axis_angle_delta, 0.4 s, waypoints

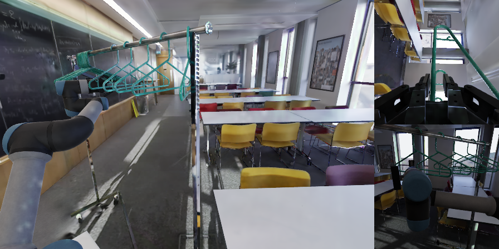R 435 640 653, 99 -14 0, 1 2 100, 23. Camera 37 -504 723, 61 74 -28, 77 -64 -3

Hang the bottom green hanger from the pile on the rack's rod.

position: -0.5 0.7 -0.6; rotation: -0.75 0.61 -0.26 1.3; gripper: 6.2
